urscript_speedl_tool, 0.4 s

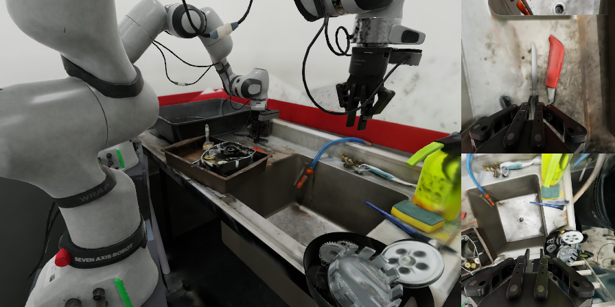R 304 182 598, 0 100 0, 46 0 -89, 28. L 134 471 1241, -1 100 -1, -79 -2 -61, 11. Camera 503, 0 40 92, 100 0 0

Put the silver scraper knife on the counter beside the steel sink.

speedl(in_tool([0.000, 0.000, 0.000, 0.00, 0.00, 0.00]), a=5) # right
rq_move(175) # right
speedl(in_tool([0.000, -0.001, -0.001, 0.00, 0.00, 0.00]), a=5) # left
rq_move(255) # left
